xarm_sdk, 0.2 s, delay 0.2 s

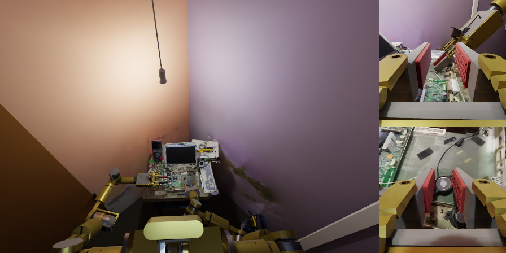R 508 -51 24, 69 9 -72, 17 -99 4, 21. L 498 117 115, -1 -100 0, -100 1 3, 29. Camera -82 -40 1237, 70 -2 -71, -4 -100 -1
right.set_servo_cartesian([507.7, -50.6, 24.0, 176.6, -44.0, 12.0])
right.set_gripper_position(216)
left.set_servo_cartesian([498.1, 116.9, 115.1, 94.6, -88.2, -5.0])
left.set_gripper_position(296)

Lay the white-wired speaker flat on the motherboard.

right.set_servo_cartesian([506.9, -50.6, 34.9, 176.6, -44.0, 12.0])
right.set_gripper_position(171)
left.set_servo_cartesian([498.0, 116.9, 115.1, 94.4, -88.2, -4.8])
left.set_gripper_position(318)
